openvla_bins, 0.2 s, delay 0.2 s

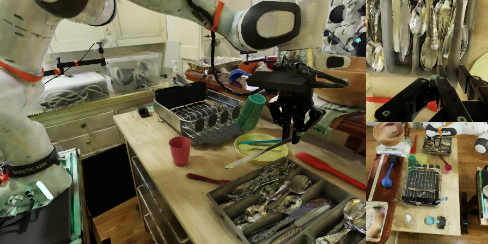R 281 40 494, 11 94 34, -48 -25 84, 20. Camera 428, -5 -90 -44

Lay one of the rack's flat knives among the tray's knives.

135 151 119 127 128 128 1
